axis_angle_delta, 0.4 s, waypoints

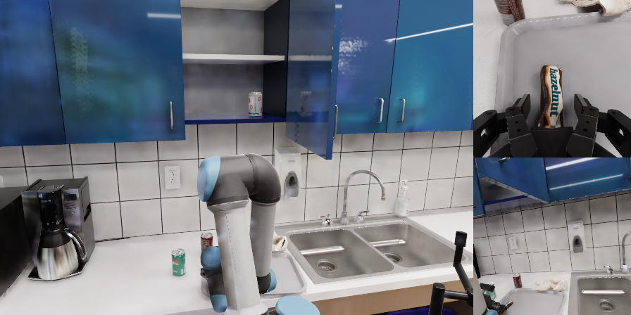R 445 135 35, 67 -20 -71, -28 -96 1, 56. Camera -686 313 784, 95 -20 -22, -21 -98 0

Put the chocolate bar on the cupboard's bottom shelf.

position: 0.6 -0.1 -0.8; rotation: 0.68 -0.07 -0.73 0.7; gripper: 1.6
